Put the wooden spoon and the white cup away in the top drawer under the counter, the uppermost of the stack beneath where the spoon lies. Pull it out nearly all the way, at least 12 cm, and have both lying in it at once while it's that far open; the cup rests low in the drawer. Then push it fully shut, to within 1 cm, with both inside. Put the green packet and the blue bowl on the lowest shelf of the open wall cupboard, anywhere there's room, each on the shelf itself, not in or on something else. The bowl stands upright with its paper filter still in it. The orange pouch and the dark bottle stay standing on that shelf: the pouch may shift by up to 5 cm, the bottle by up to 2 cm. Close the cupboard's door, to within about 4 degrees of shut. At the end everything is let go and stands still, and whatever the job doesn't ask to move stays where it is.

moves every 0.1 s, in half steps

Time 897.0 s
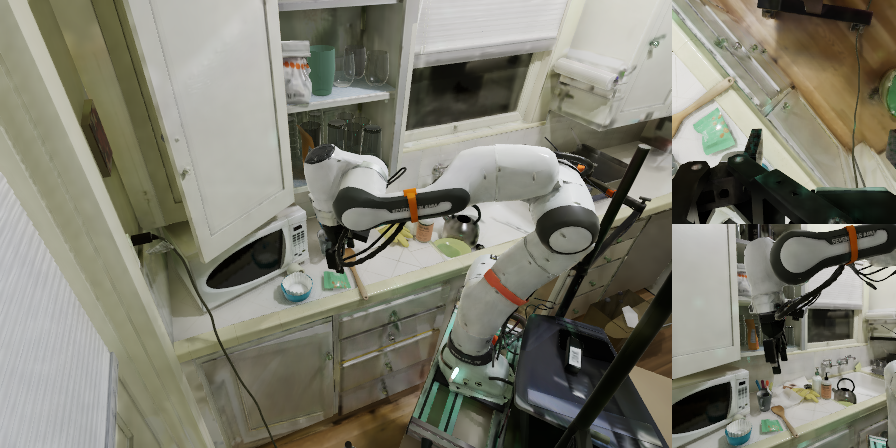C537 R507681443516598511467516407089e612611410

R500520523498496503500
R500538547497492505500
R500568582494488506500
R504590610491484507500
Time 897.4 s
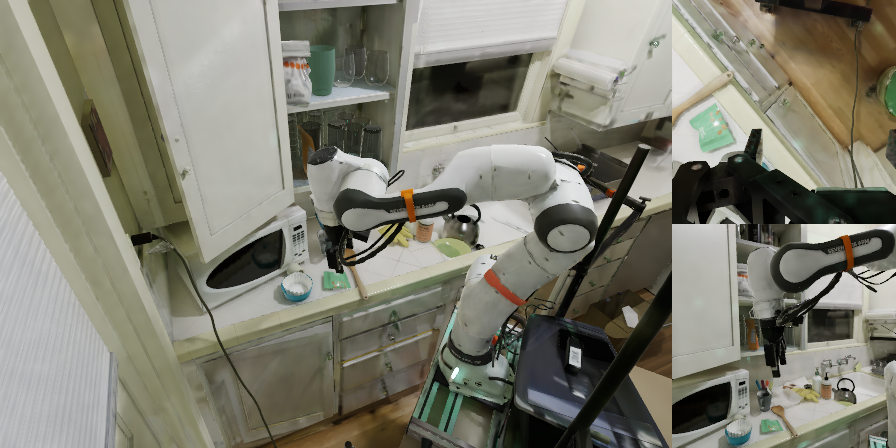C537 R507687449514599509469513406089e611611411

R503606630491482507500
R504612638492482509500
R502614639494482510500
R502614637493482512500
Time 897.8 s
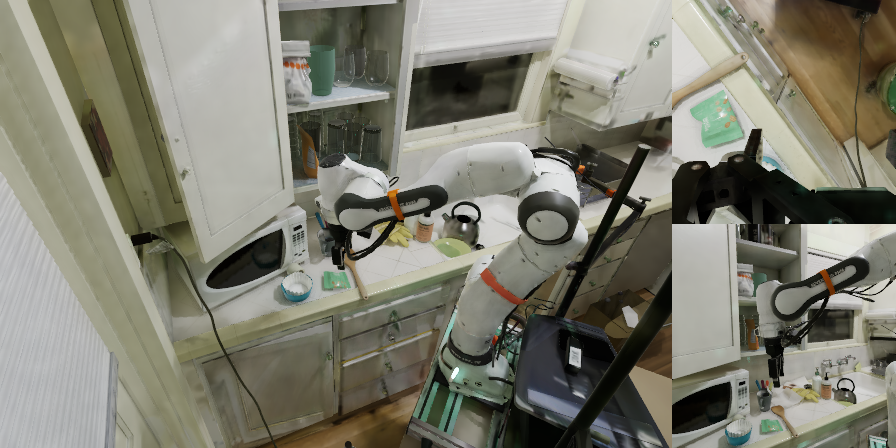C537 R507701466509599505474507404089e608610415

R502612637494480513500
R501612638495476516500
R501612638497470517500
R499612637496466519500
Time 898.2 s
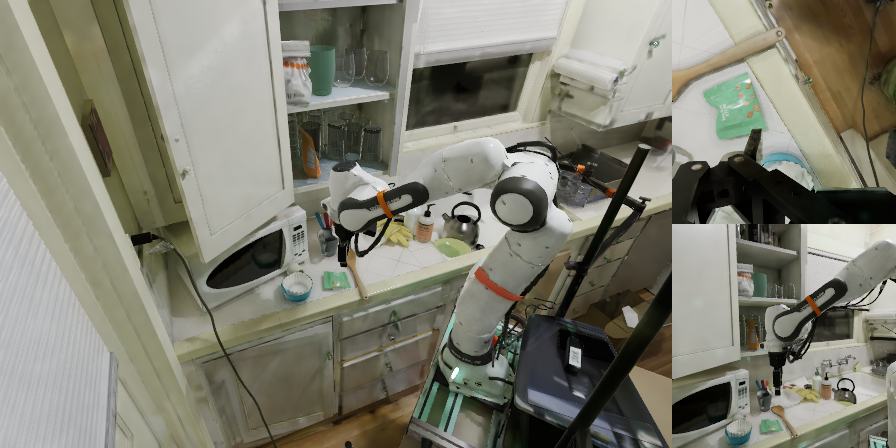C537 R508720489500600502486502401089e598609424

R497616633495464520500
R493618629494462522500
R489624619496464526500
R484628612500468528500
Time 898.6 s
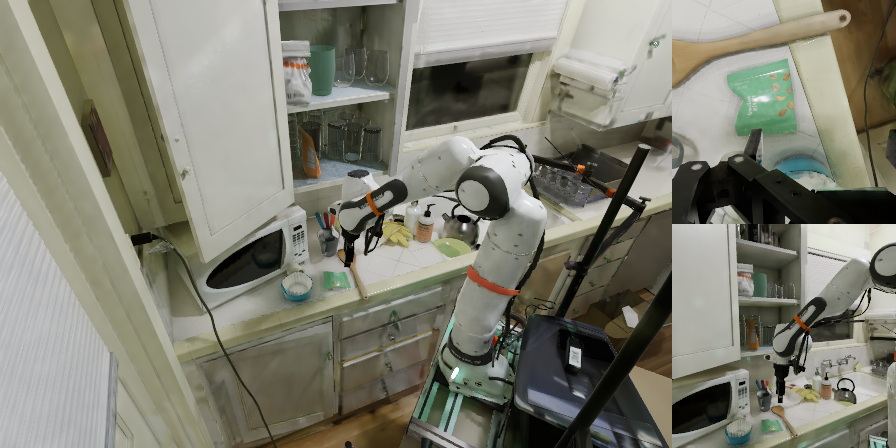C537 R508738505488599498503498400089e586610435

R479618593502476524500
R479608578503482518500
R478580559503488511500
R478554545503492507500
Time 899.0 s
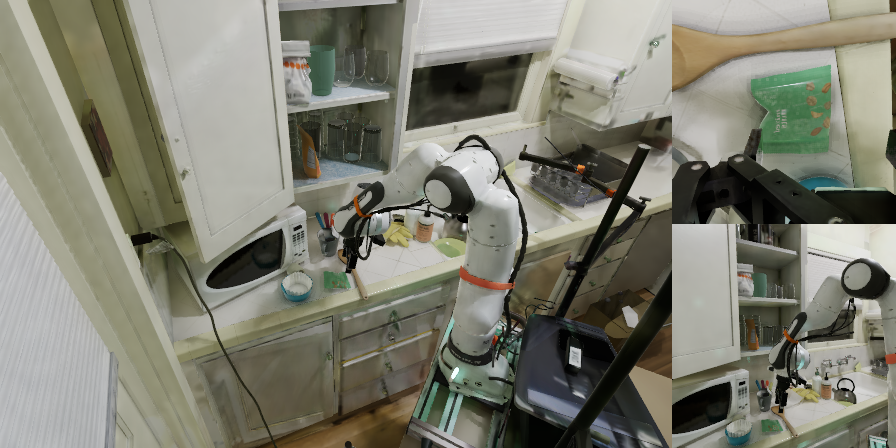C537 R508754514480598496511498401089e573615444

R479526532504494505500
R481508524504496505500
R484496518502496504500
R486494515
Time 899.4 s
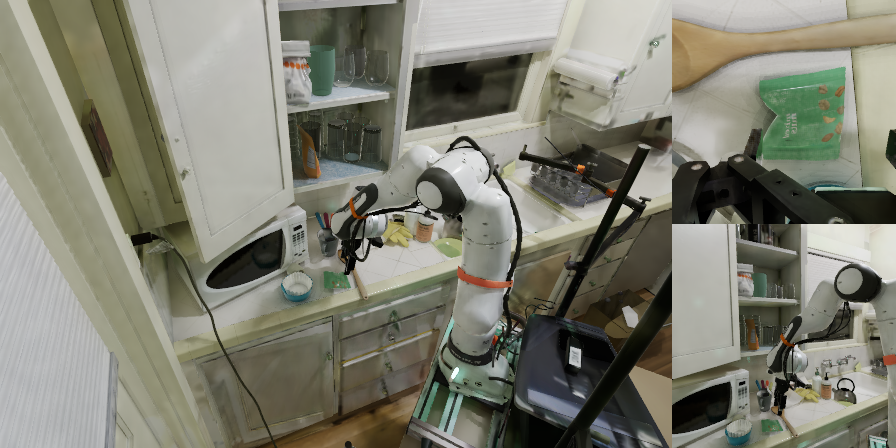C537 R507757516480598496512499401089e570617446

R489494514
R491496511
R494498510
R496500507
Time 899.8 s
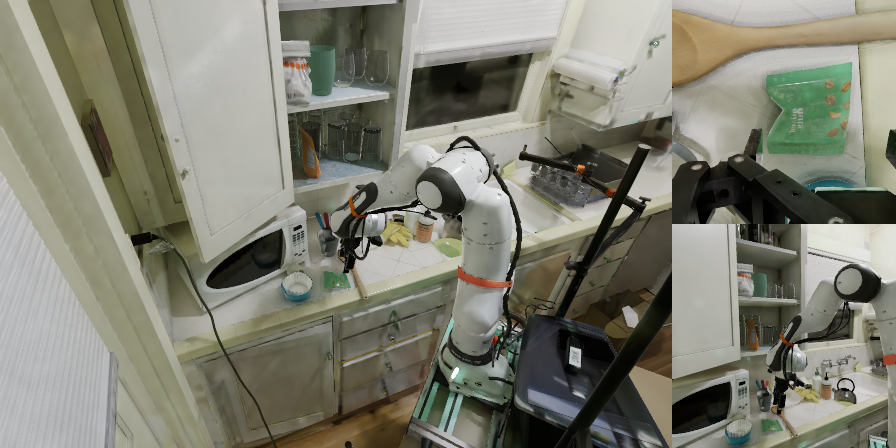C537 R506756518478598497513500401089e570617447

R496500502
hold
hold
hold
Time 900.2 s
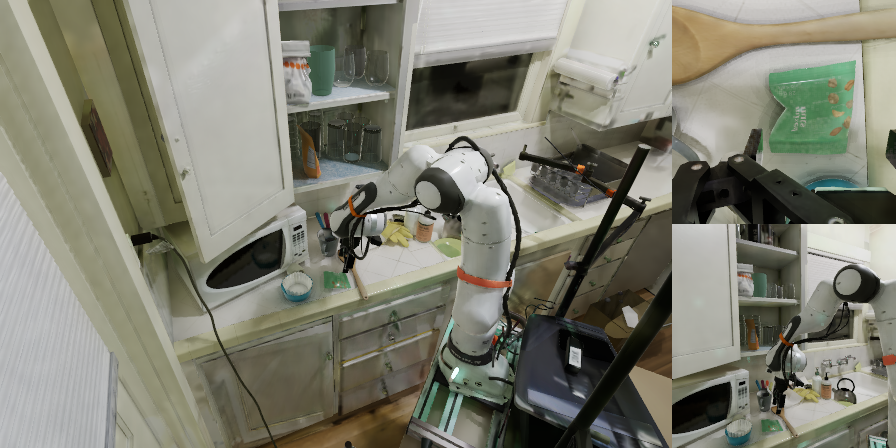C537 R505756518478598497514500401089e569617447

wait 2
R495524497
R489548496
R483572497
R480588502
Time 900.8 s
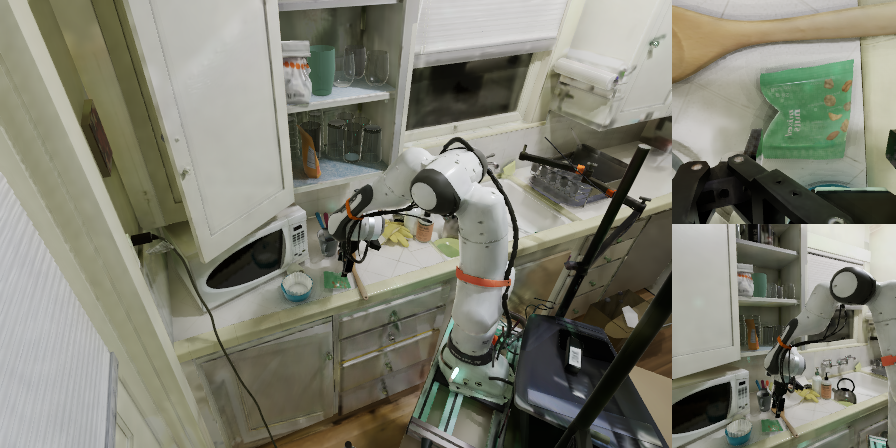C537 R504762516478597495513498401089e566619449

R481592505
R479590508
R482572510
R486552512
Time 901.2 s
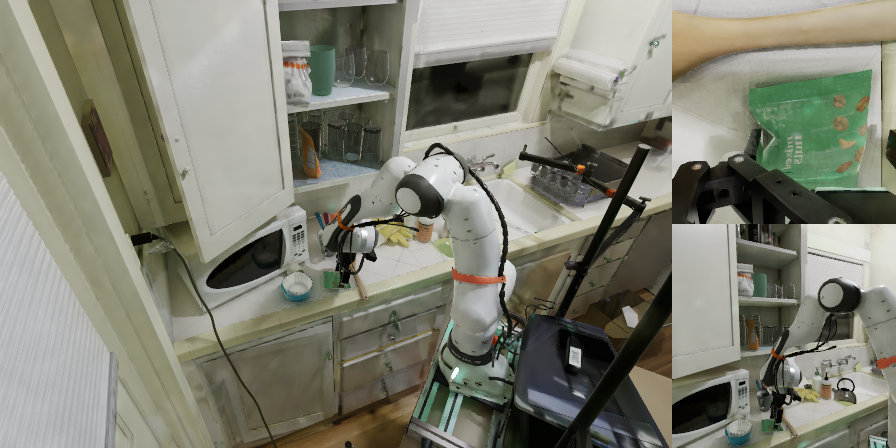C537 R501774515479598495514498401089e559625454

R490528513
R494512513
R496502511
R499498509
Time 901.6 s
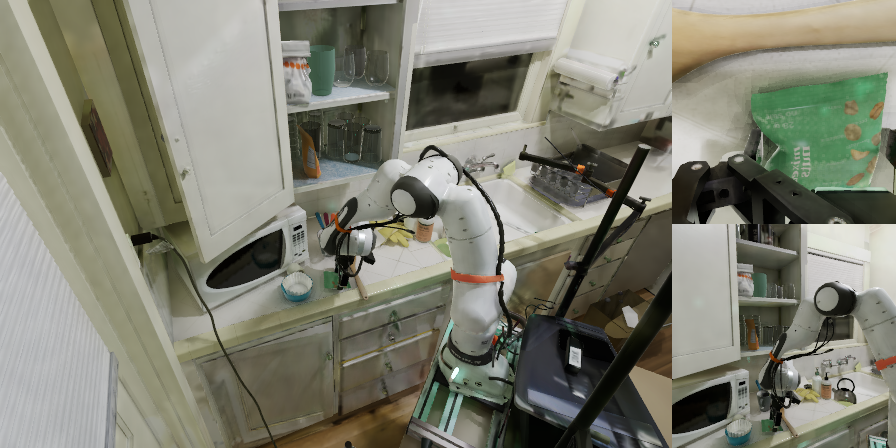C537 R500777516479598495514498401089e557627456

R500498507
R501498505
R500498504
R502500501
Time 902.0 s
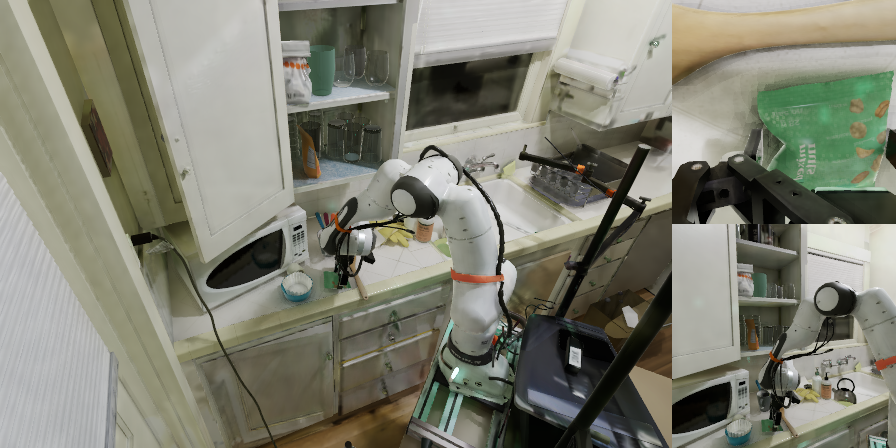C537 R500776517478598496514499401089e557627456

hold
hold
R504500498
R504500498
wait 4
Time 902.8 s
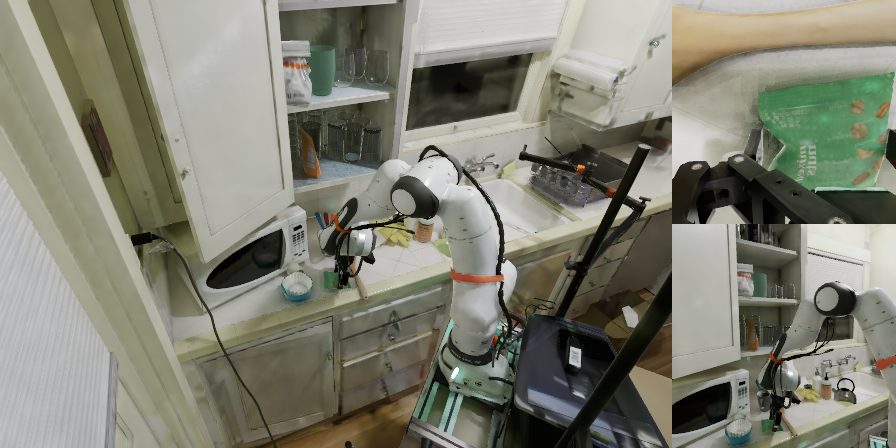C537 R500777517478598497514500401089e557627457

hold
hold
hold
R500498500500500500460
R500498500500500500460
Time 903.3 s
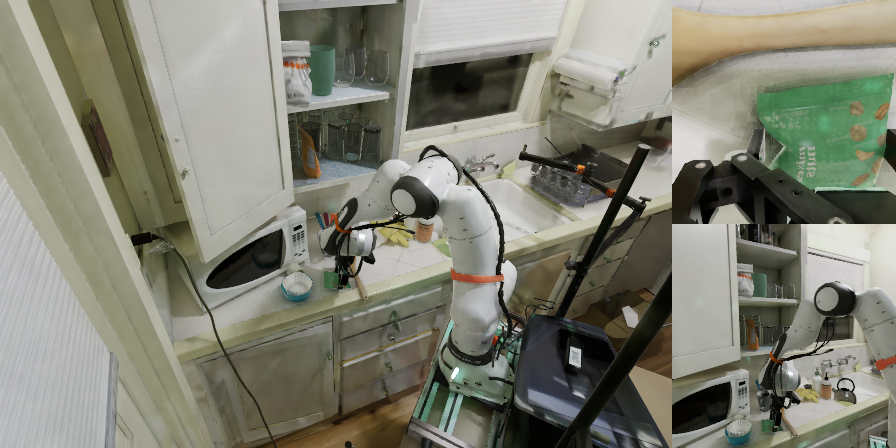C537 R500777517478598497514500401081e557627457

R500498500500500500460
R500498500500500500460
R500498500499500502460
R500498500500500500460
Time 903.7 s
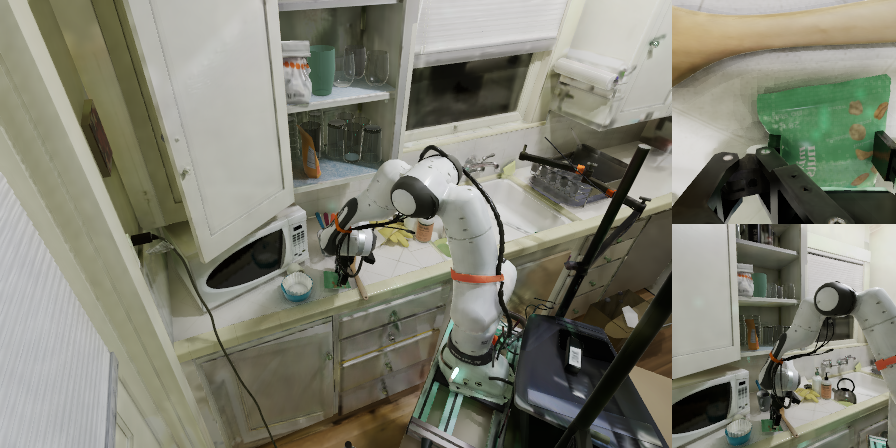C537 R500777517478598497514500401064e557627456

R500498500500500500460
R500498500500500500460
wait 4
R500466496
R501432494501500503490
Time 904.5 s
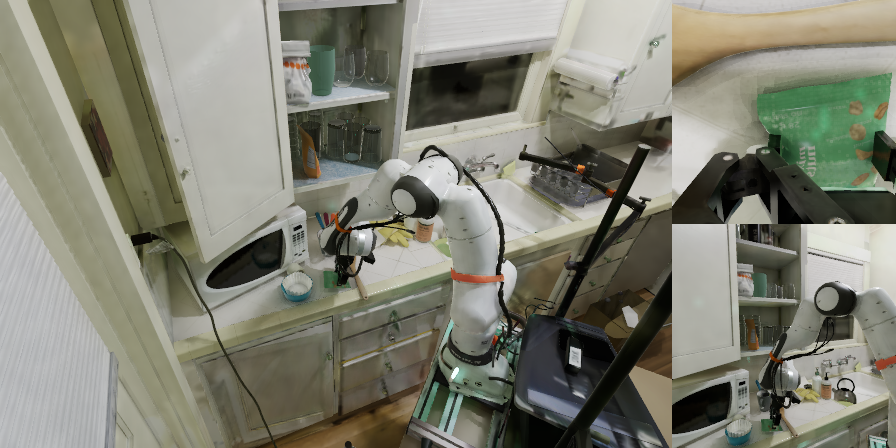C537 R500775517478597497514500401064e558626456

R514382499499512506490
R531344500497522510490
R558324509496542511490
R577318516494558513490
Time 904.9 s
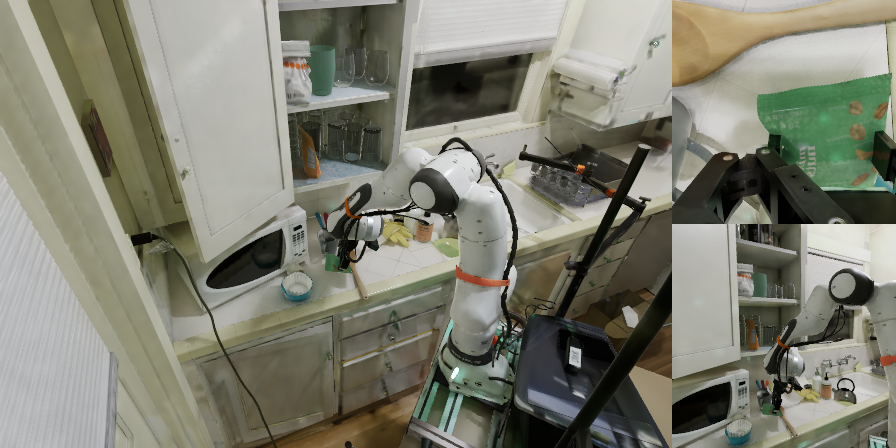C537 R503756522472596502501503400064e569618448

R593324521496566511490
R599332522497570510490
R599338525497574510490
R600340528497578510490
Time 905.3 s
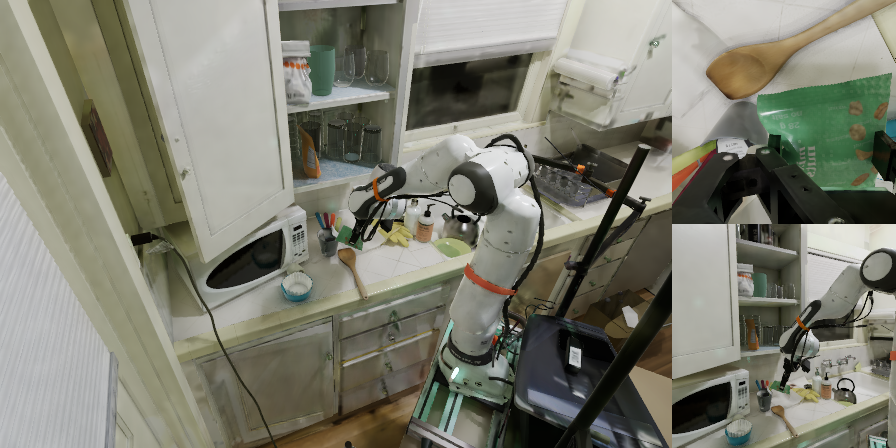C537 R516730530469594514466503406064e588610436

R602342531498580511490
R602344536503582511490
R597344540504586512490
R592344541506588513490
